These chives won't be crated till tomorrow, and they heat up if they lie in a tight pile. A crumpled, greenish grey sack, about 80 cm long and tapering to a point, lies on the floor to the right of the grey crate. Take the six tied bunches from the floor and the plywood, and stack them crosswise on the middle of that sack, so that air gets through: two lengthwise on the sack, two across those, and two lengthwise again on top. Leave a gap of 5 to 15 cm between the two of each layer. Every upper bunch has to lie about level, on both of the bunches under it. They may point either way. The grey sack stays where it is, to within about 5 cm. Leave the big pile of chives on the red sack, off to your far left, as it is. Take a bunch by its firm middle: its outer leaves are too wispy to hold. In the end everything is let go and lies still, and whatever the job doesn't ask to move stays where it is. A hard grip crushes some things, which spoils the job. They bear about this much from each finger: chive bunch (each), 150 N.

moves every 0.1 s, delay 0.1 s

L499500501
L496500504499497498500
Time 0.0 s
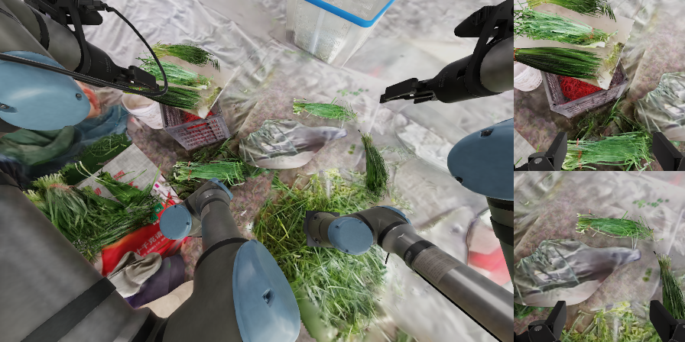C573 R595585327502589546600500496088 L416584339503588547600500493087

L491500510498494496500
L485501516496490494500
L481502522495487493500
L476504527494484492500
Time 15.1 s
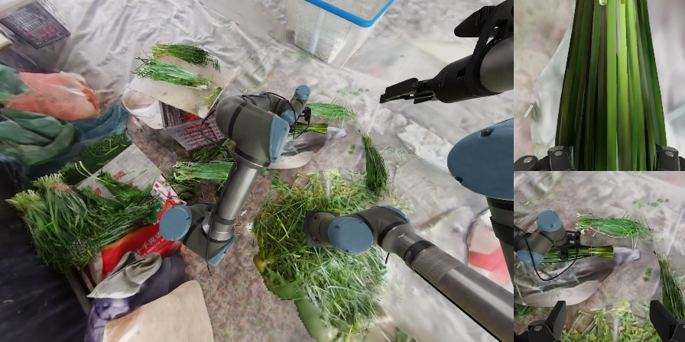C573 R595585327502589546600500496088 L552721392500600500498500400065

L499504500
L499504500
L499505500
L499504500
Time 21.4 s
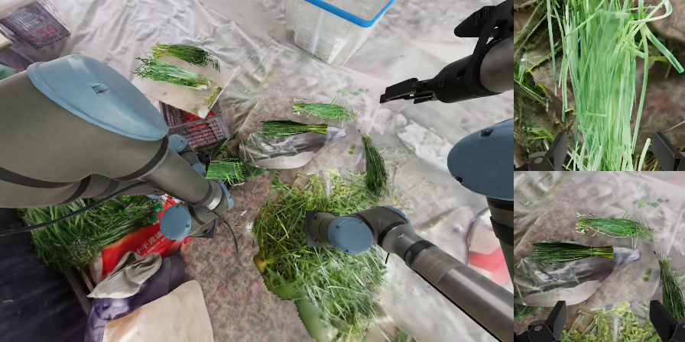C573 R595585327502589546600500496088 L417705317500600500500500400087

L505516501500494501500
L506516501500494500500
L506516500500495500500
L506516501500495500500
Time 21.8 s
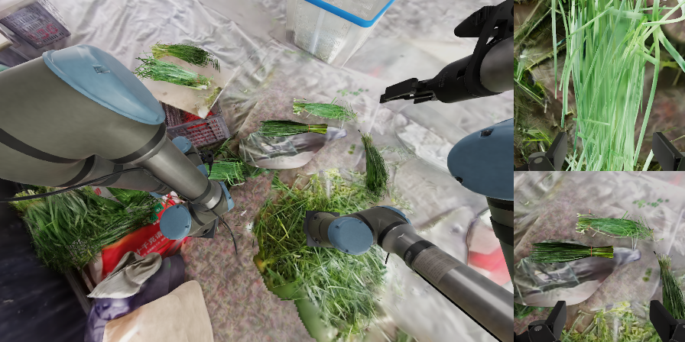C573 R595585327502589546600500496088 L419710318500600500507500400087

L504513501500496500500
L504513500500497500500
L503514500
L505517500500499500500
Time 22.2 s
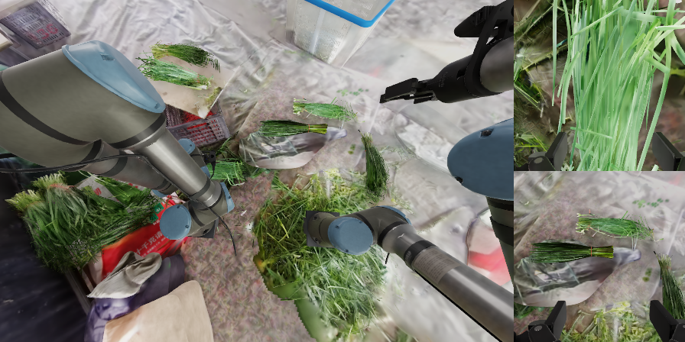C573 R595585327502589546600500496088 L420715318500600501511501401087

L505517500
L505516500500498500500
L504515500
L504513500
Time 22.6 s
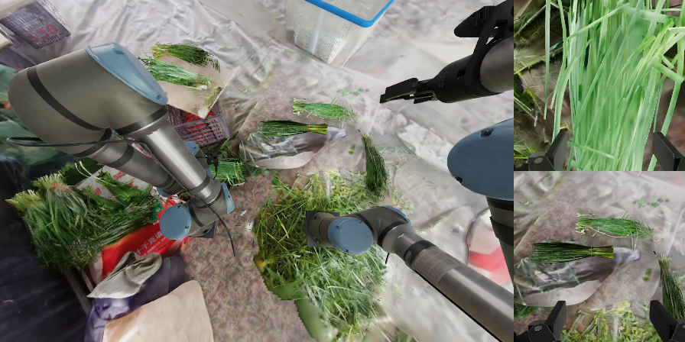C573 R595585327502589546600500496088 L422720319500600501512501401087

L502508500
L502508500
L501508500
L502510500
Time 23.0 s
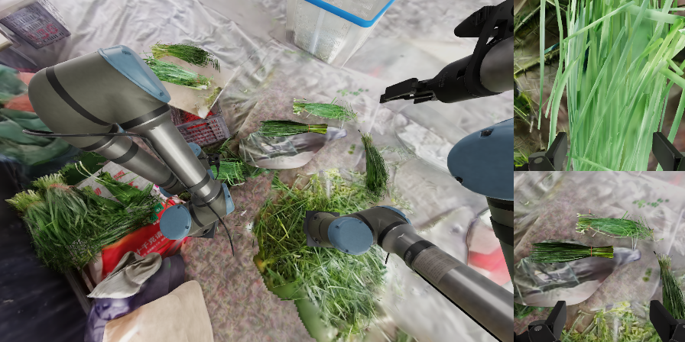C573 R595585327502589546600500496088 L423724319500600501513501401087

L502508500
L502508500
L502508500
L501507499
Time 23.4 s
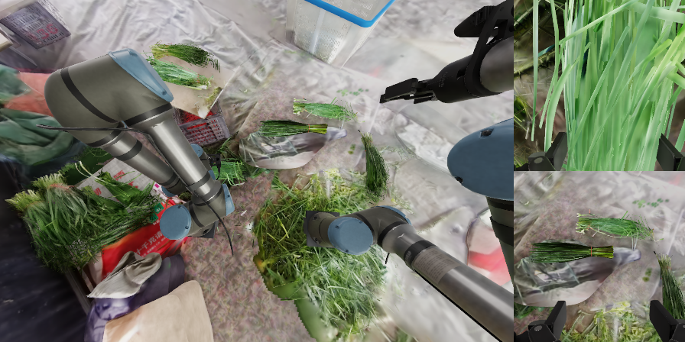C573 R595585327502589546600500496088 L424727319500600501513501401087

L501506499
L501505499
L501505500
L501504500
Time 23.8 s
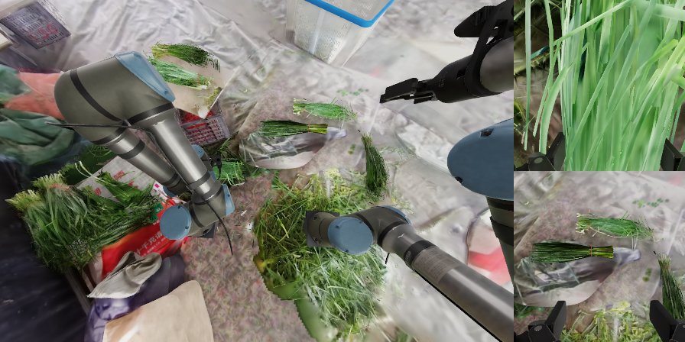C573 R595585327502589546600500496088 L424729319500600501513501401087

L501504500
L501504500
L501504500
L500503500
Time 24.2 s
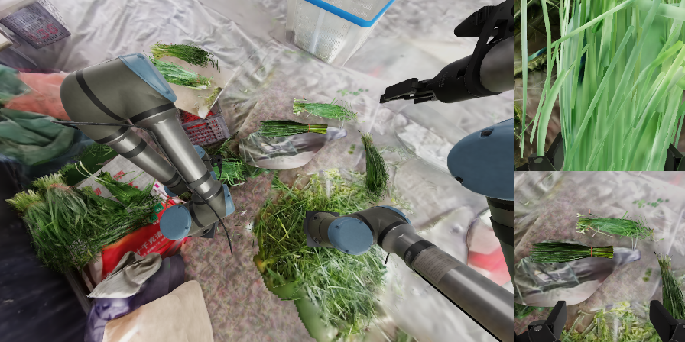C573 R595585327502589546600500496088 L424730319500600501513501401087

L500503499
L500503499
L501503499
L501503500
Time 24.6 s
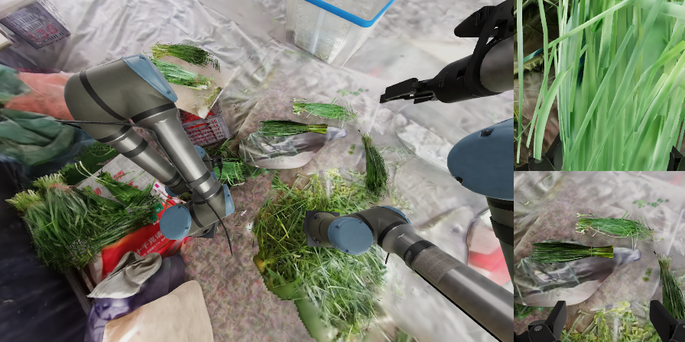C573 R595585327502589546600500496088 L425731319500600501513501401087

L501503500
L500503500
L500503499
L500503499
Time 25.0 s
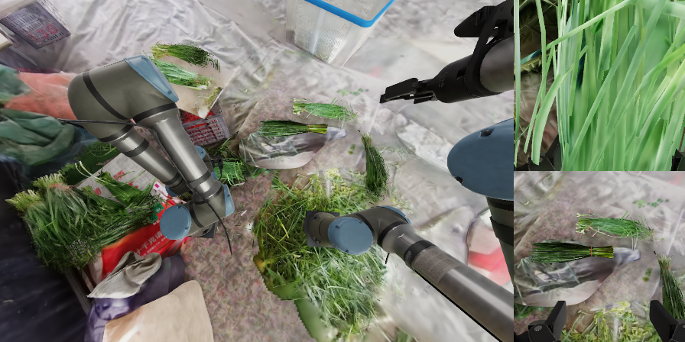C573 R595585327502589546600500496088 L425732319500600501513501401087

L500502499
hold
hold
hold
L501499499499500500460
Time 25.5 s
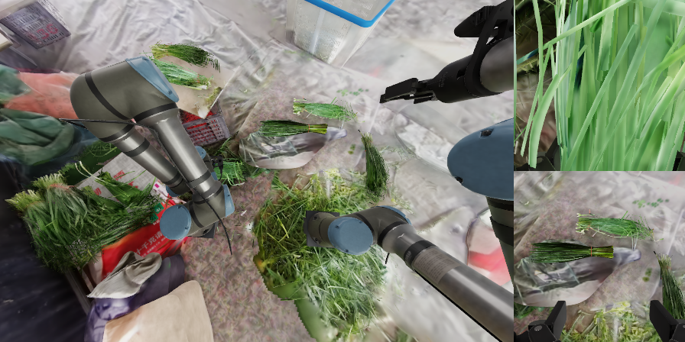C573 R595585327502589546600500496088 L425733319500600501513501401087

L502498499499500500460
L502496499499500500460
L501494501500500500460
L500494500500500500460
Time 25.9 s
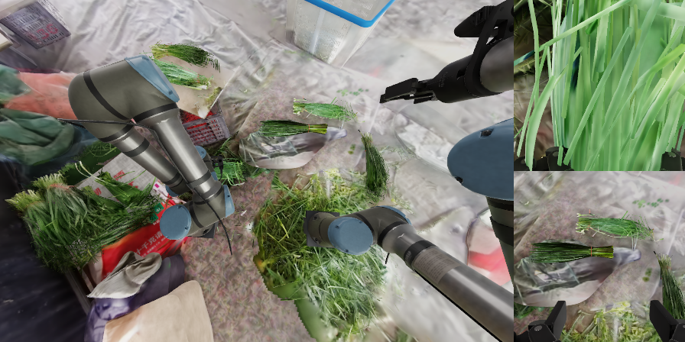C573 R595585327502589546600500496088 L425732318499600499513500401067

L500494500500500500460
L501477500500500500460
L502458501500500500460
L508444503
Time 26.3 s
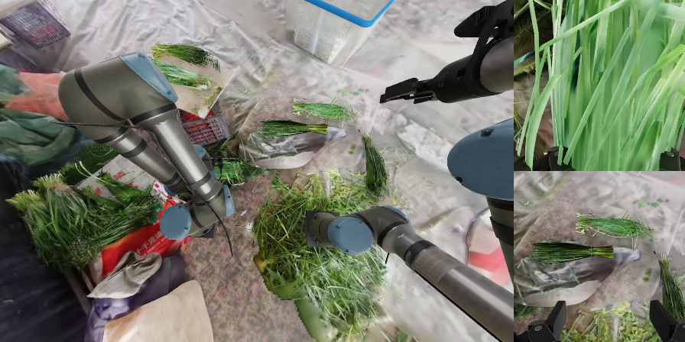C573 R595585327502589546600500496088 L426727318500600499513499401066

L514446505
L523450507
L528453508501501500490
L533455509
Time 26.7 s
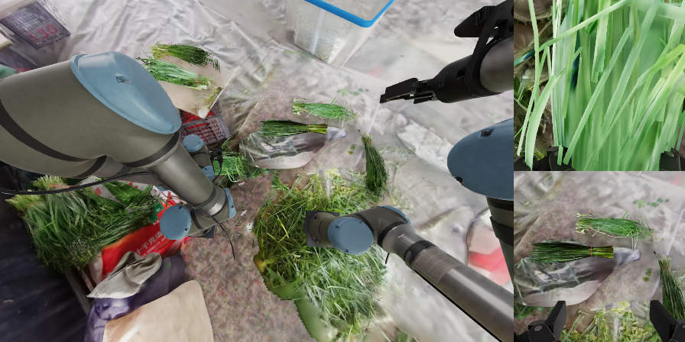C573 R595585327502589546600500496088 L431708320500600499513499401066

L533456510501502500490
L534456510
L533456510
L522471506
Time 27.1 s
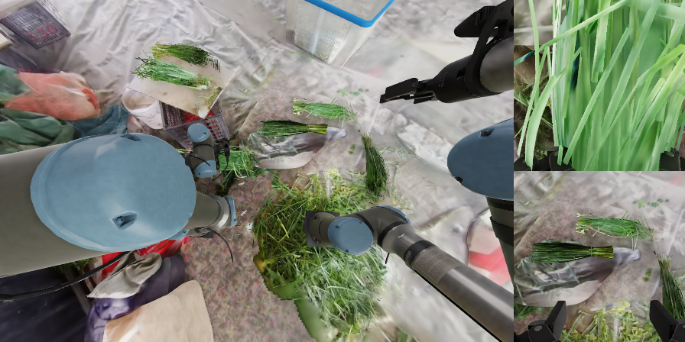C573 R595585327502589546600500496088 L443693323500600500511500401066

L509487503
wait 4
L503499505500501500490
L514498519
L533498538500502500490
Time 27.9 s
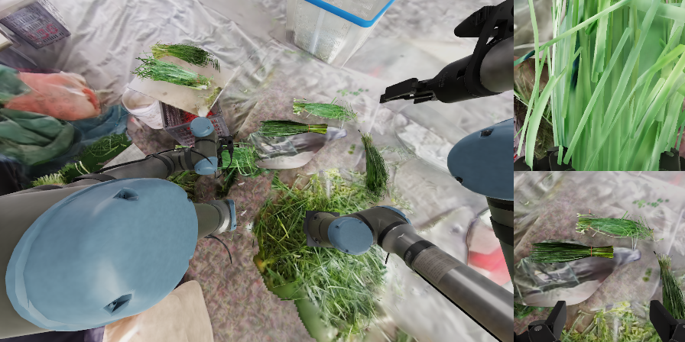C573 R595585327502589546600500496088 L448687325500600500511500401066

L556501554500503500490
L580507562500504500490
L603515562500505500490
L624525553500504500490
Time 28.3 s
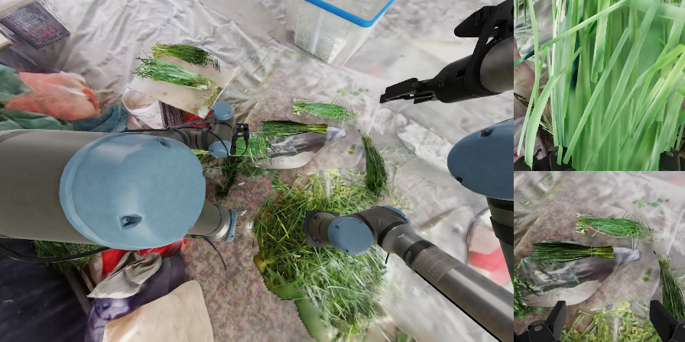C573 R595585327502589546600500496088 L469688344500600500507500400065

L639534537499505500490
L646542517499504500490
L640545498500504500490
L624545483500503500490
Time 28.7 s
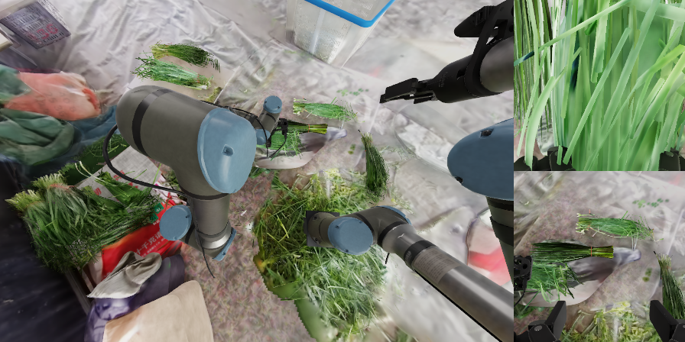C573 R595585327502589546600500496088 L518701356500600500502500400065

L597537478500503500490
L561525482
L527511490
L507503496
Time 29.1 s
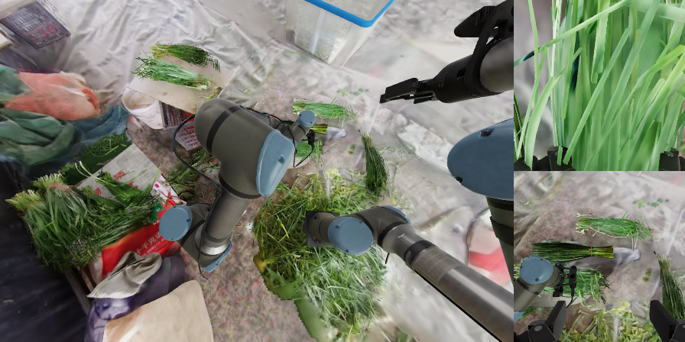C573 R595585327502589546600500496088 L550713349500600500499500400065

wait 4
L500504500
L500508500
L500511500
L500510501
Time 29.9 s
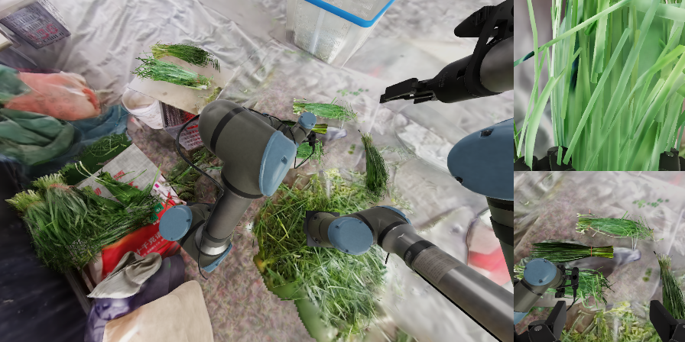C573 R595585327502589546600500496088 L551714349500600500499500400065

L500509501
L500508501
L500507500
L500506501
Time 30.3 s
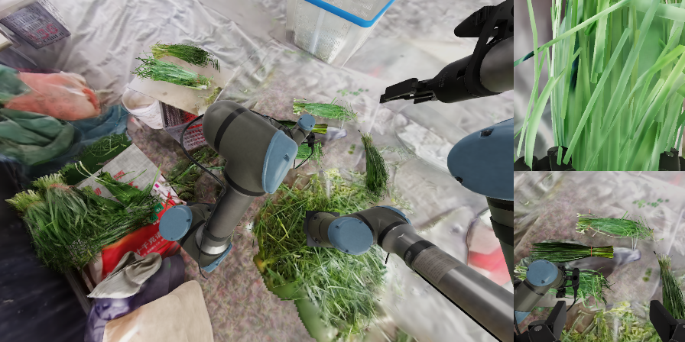C573 R595585327502589546600500496088 L551718349500600500499500400065

L500505501
L500505500
L500504500
L500504500
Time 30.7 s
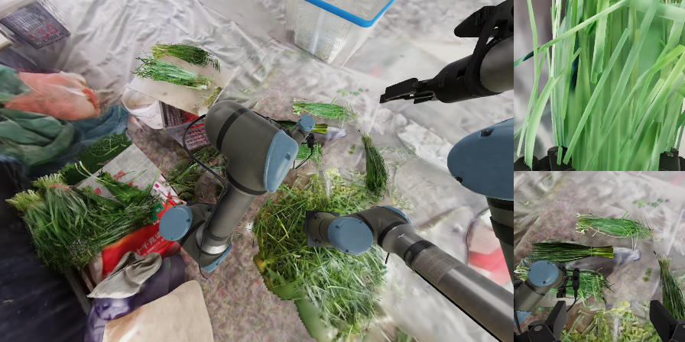C573 R595585327502589546600500496088 L551720349500600500499500400065

L500504500
L500504500
L500504500
L500503501
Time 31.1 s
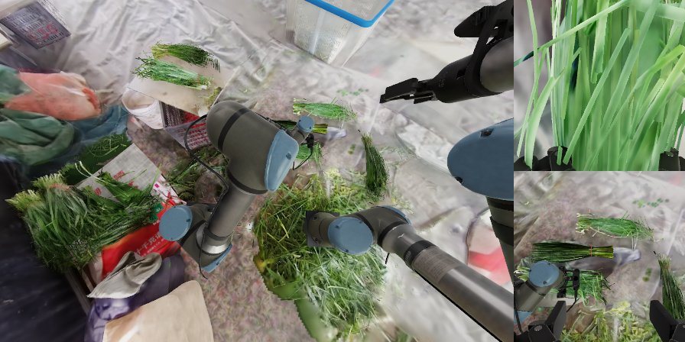C573 R595585327502589546600500496088 L551721349500600500499500400065

L501503501
L501503501
L500503501
L500503500
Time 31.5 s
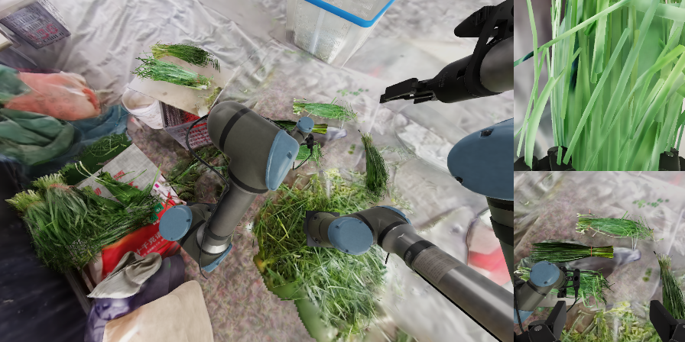C573 R595585327502589546600500496088 L551722349500600500499500400065

L500503500
L500503500
L500503500
L500503500
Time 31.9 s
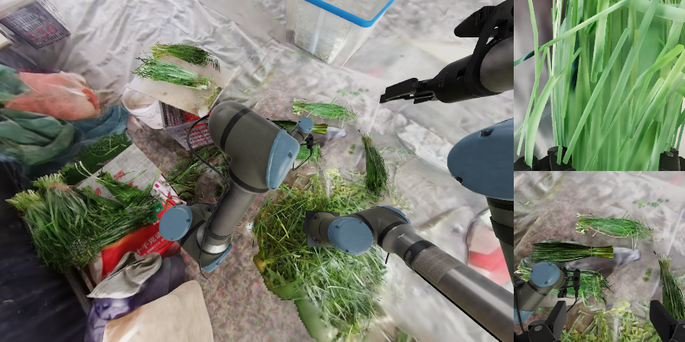C573 R595585327502589546600500496088 L551723349500600500499500400065

hold
hold
hold
hold
L500500500500501500522
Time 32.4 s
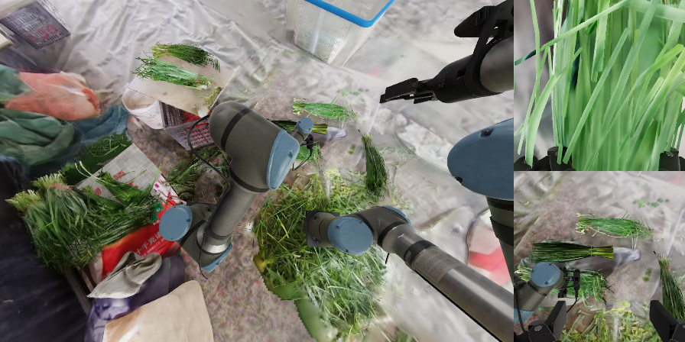C573 R595585327502589546600500496088 L551723349500600500499500400065

L500499500500501500522
L500498500500501500522
L500498500500500500515
L498476500
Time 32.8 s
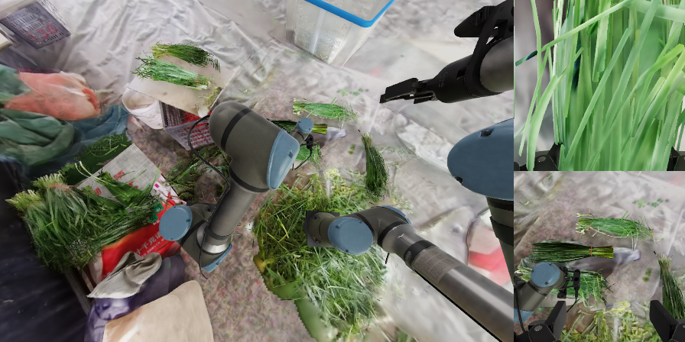C573 R595585327502589546600500496088 L551724349500600500498500400085

L497454501
L490438506500496499500
L483441510500492499500
L474446514500487500500
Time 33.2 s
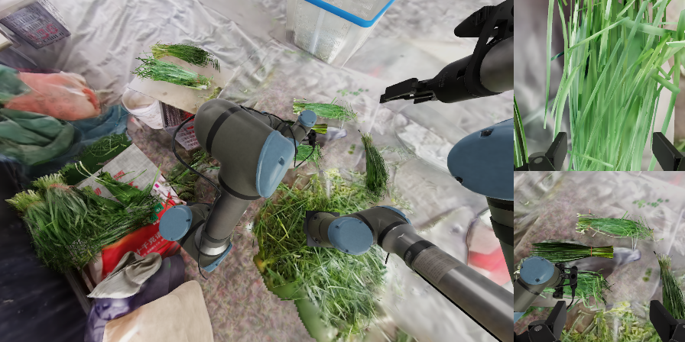C573 R595585327502589546600500496088 L549709350500600500500500400087

L469449516500486500500
L465451519500484500500
L465451519500484500500
L466450518500484500500
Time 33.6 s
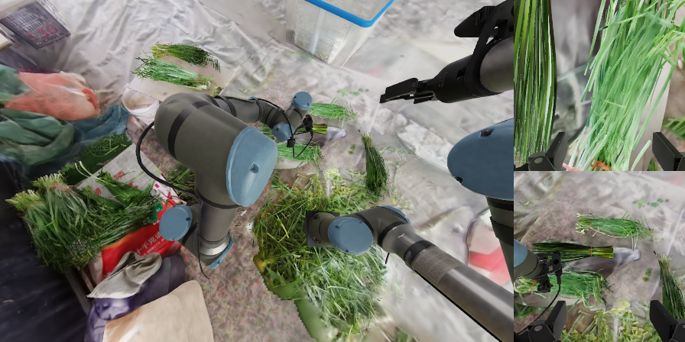C573 R595585327502589546600500496088 L539691356500600500518500402087

L466451518500484500500
L465450519501484500500
L466450519500484500500
L465450519500484500500
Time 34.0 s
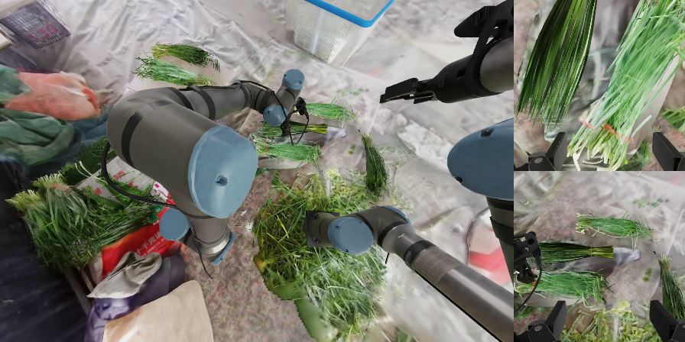C573 R595585327502589546600500496088 L527674362500600500537500407087

L466450519500484500500
L478468512501489500500
L490484506501495500500
hold
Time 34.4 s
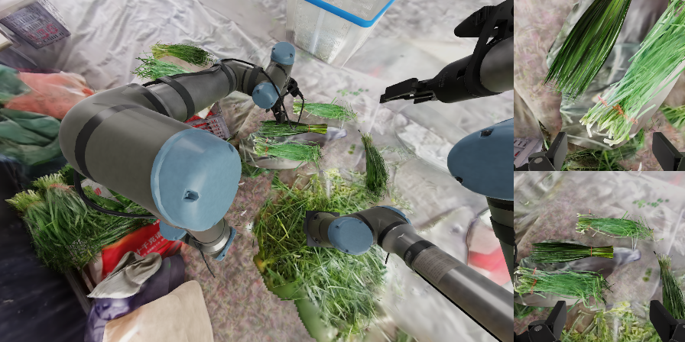C573 R595585327502589546600500496088 L517659368500600500552500415087

hold
hold
L497498503500499500500
L492497513500494500500
L484494527500487500500
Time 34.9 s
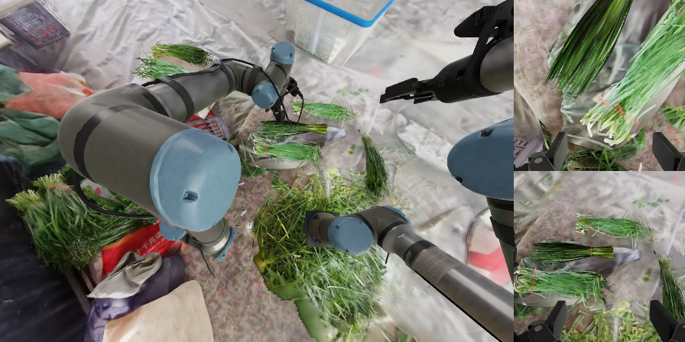C573 R595585327502589546600500496088 L516659368500600500553500415087

L475493542500479500500
L465491553500473500500
L454489563500468500500
L443487570500463499500
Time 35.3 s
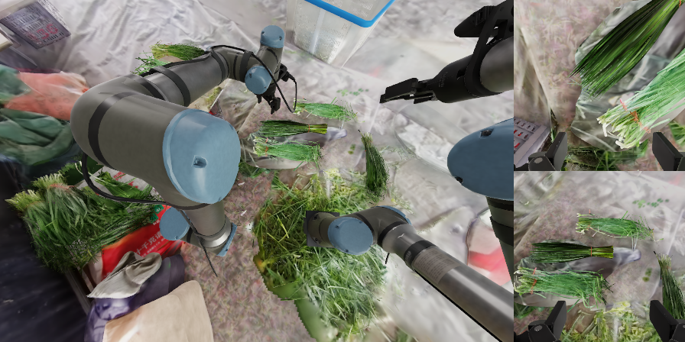C573 R595585327502589546600500496088 L507656384500600501574500432087

L431486575499459499500
L420486575499455499500
L410485573499453500500
L400485569500452500500
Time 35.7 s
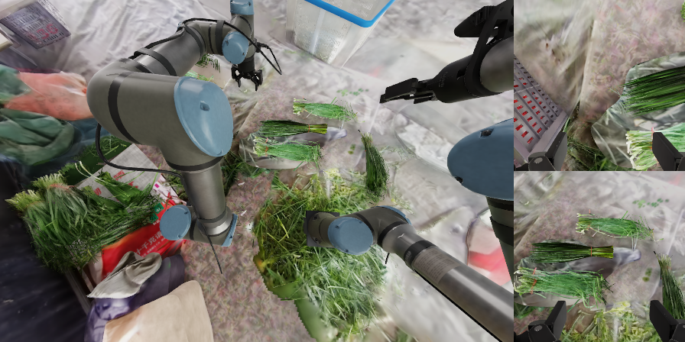C573 R595585327502589546600500496088 L482650410501600501597500478087

L393486563500451500500
L387487554500451500500
L385489544499452500500
L385490535499454500500
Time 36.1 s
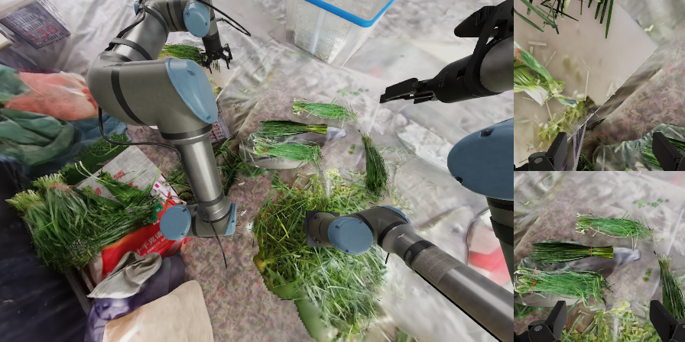C573 R595585327502589546600500496088 L443644433500600501593500538087

L389491526499456499500
L396492517500459499500
L405494510499464500500
L418496504499469500500
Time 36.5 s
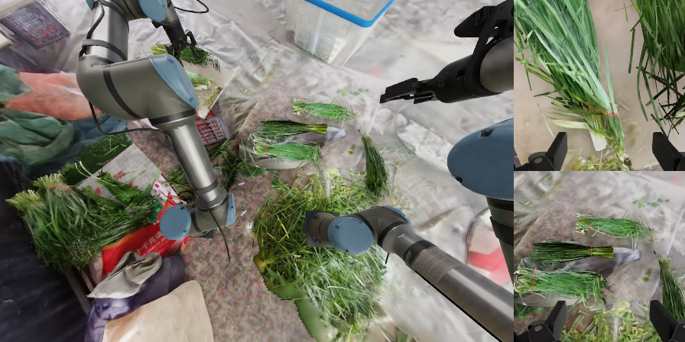C573 R595585327502589546600500496088 L404640442500600501560499580087

L432497501499474500500
L450498498500481500500
L469500499500488500500
L487501499500495500500
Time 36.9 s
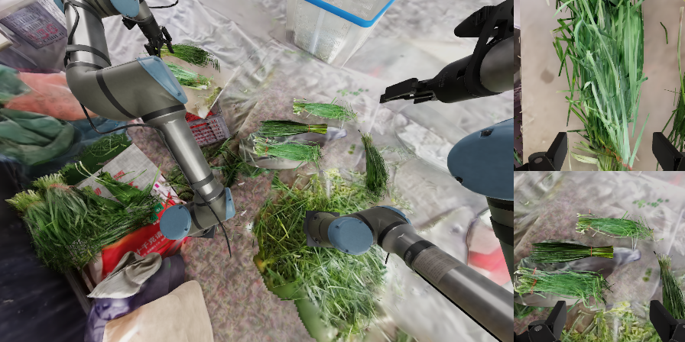C573 R595585327502589546600500496088 L381638443500600500533500594087

L496502500
hold
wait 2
L498506502
L496511505
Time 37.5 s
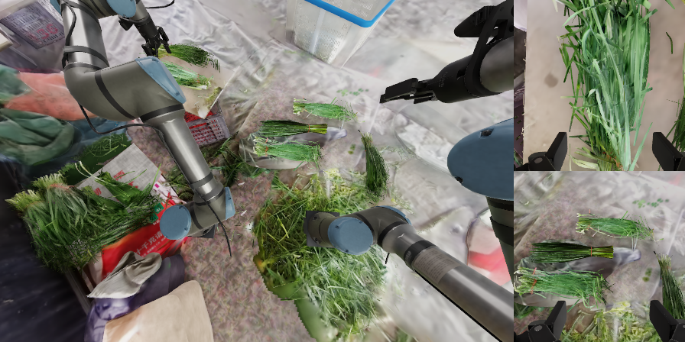C573 R595585327502589546600500496088 L379639443500600500530500595087

L494515506499499499500
L494515507
L494516506
L495516506
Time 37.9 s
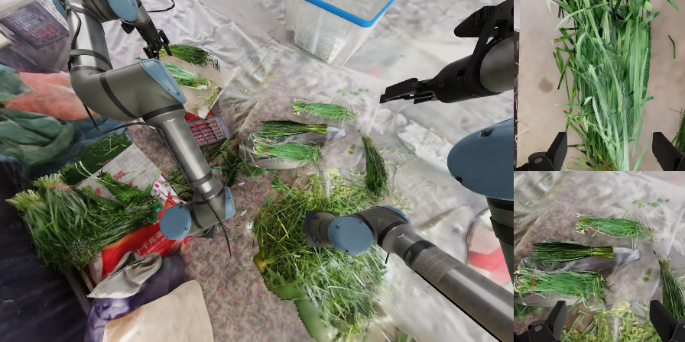C573 R595585327502589546600500496088 L377643445500600499530500596087

L494515506500499500500
L494515505
L494516504
L494517503
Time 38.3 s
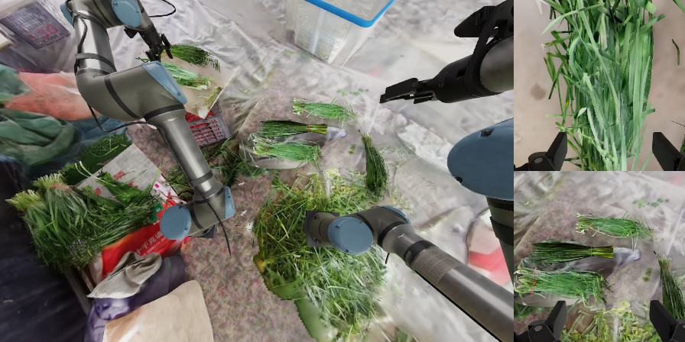C573 R595585327502589546600500496088 L375648447500600500529500596087

L494517502
L494517502
L494516502
L495516502
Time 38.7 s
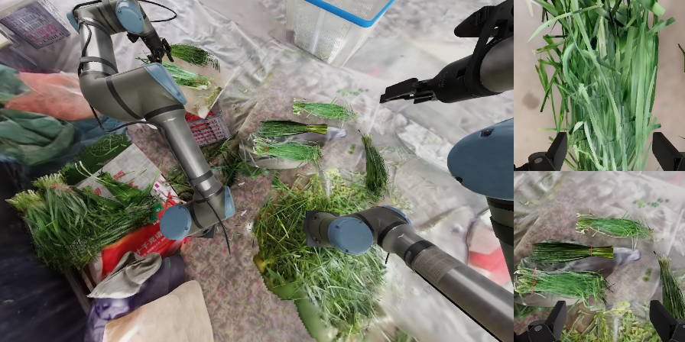C573 R595585327502589546600500496088 L373654448500600500529500596087

L496512501
L497511501
L496510501
L496512501
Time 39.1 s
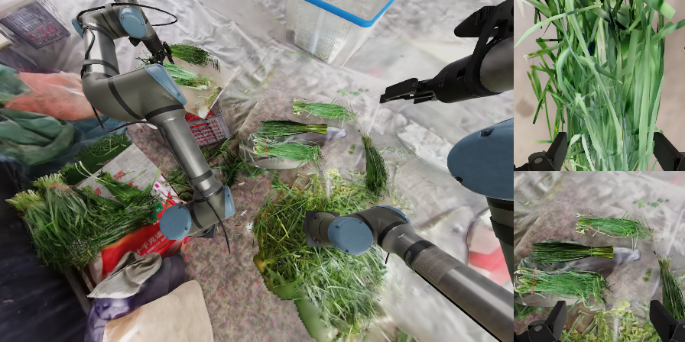C573 R595585327502589546600500496088 L372658449500600500529500596087

L496511500
L497509500
L497509500
L498508501
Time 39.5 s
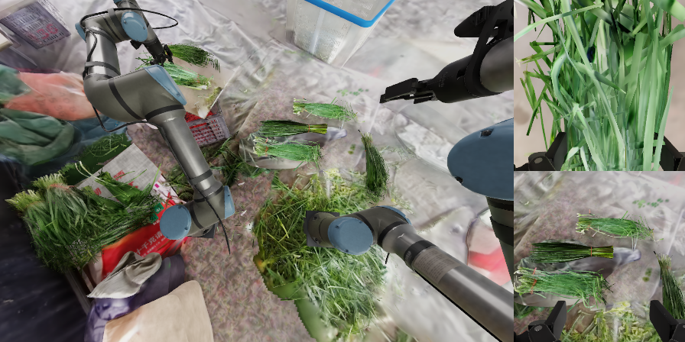C573 R595585327502589546600500496088 L371661449500600500529500596087

L498508500
L498507500
L498506500
L498505501
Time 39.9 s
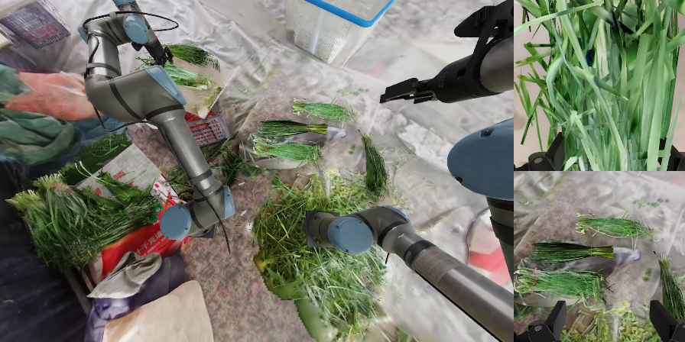C573 R595585327502589546600500496088 L370663449501600499529500596087

L498505500
L498505500
L498504500
L499503500
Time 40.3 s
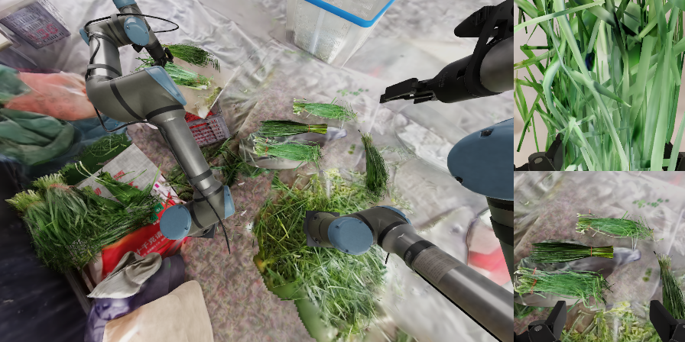C573 R595585327502589546600500496088 L369664449501600499529500596087

L499504500
L499504500
L499503500
L499504500
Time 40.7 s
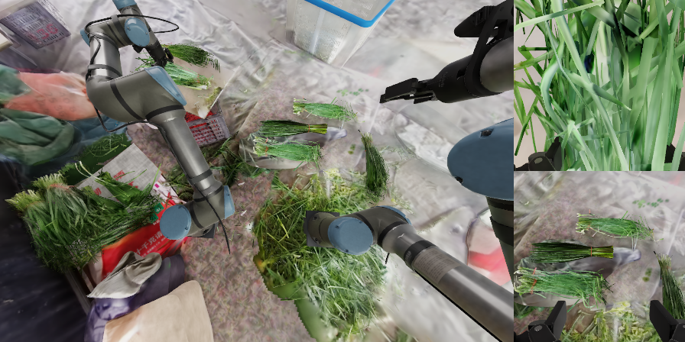C573 R595585327502589546600500496088 L369665449501600500529500596087

L498504500
L498505500
L498504500
L499504500
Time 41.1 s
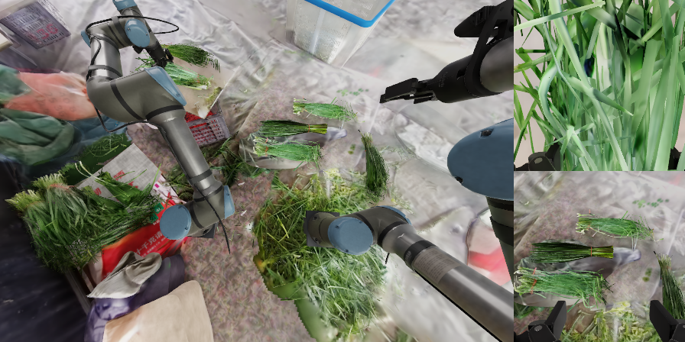C573 R595585327502589546600500496088 L369666449501600500529500596087

L499503500
L500503500
L500502500
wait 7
L500498500500499500460
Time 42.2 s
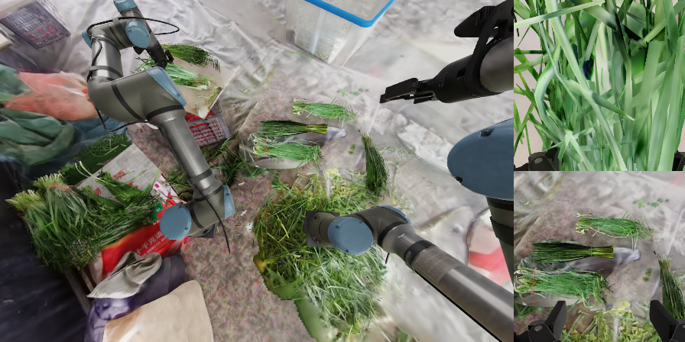C573 R595585327502589546600500496088 L368667450501600499529500596087

L499496499500498500460
L499495500500499500460
L499496498500500501460
L499495498500500500460
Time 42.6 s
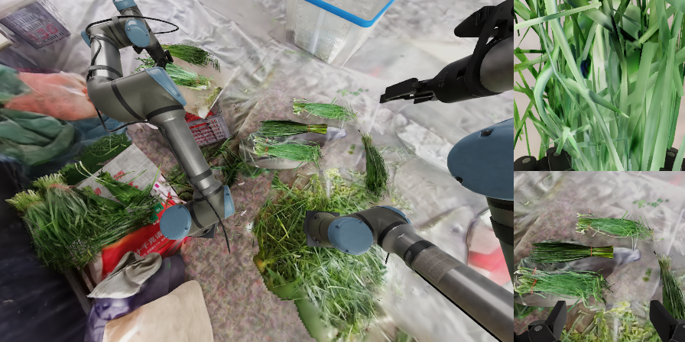C573 R595585327502589546600500496088 L368666450501600500527500596067

L500495499500500500460
L500477500500500500460
L500460501500500500460
L506449498
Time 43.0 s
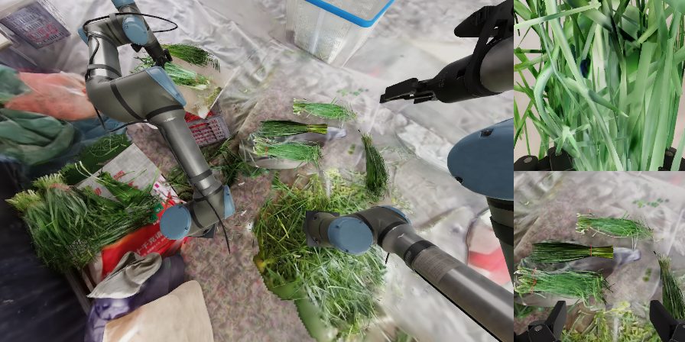C573 R595585327502589546600500496088 L368664449501600499528501596065

L511446496
L520453491
L523450491
L528454488
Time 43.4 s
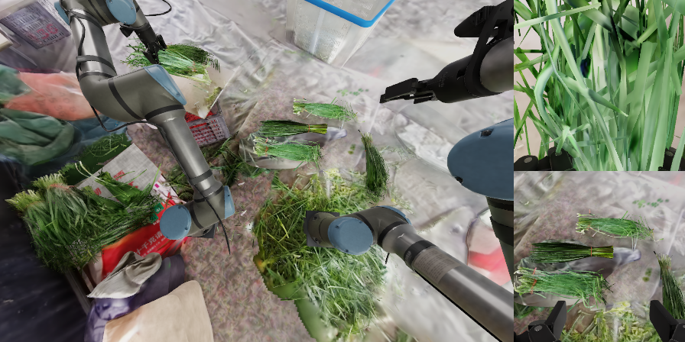C573 R595585327502589546600500496088 L372645447501600499527501596065

L529455488
L520471492
L510485497
L501497500
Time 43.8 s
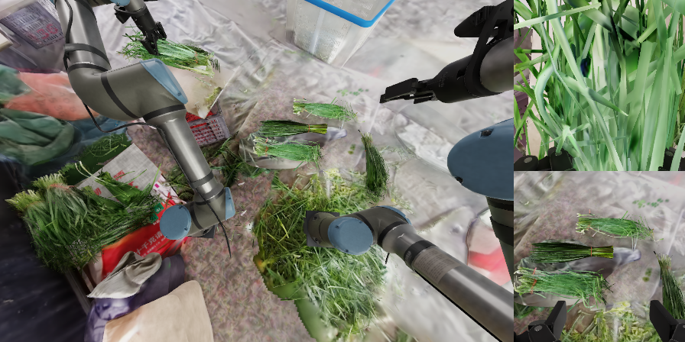C573 R595585327502589546600500496088 L381633444501600499528501596065

L501497500
L501497500
L501497500
L501496501
L500498500
